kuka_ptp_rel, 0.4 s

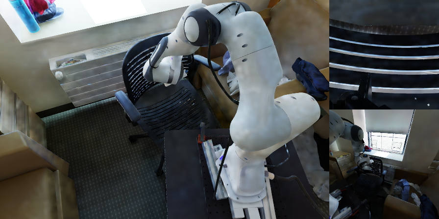R joints 20 56 11 -111 28 193 -36, 590 300 190, 36 22 -91, -50 87 1, 87. Camera -266 313 1147, 54 -3 -84, -6 -100 0

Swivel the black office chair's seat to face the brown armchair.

PTP_REL {A1 0.17, A2 0.00, A3 -0.17, A4 0.10, A5 0.23, A6 -0.21, A7 -0.15}
GRIP(88.2)
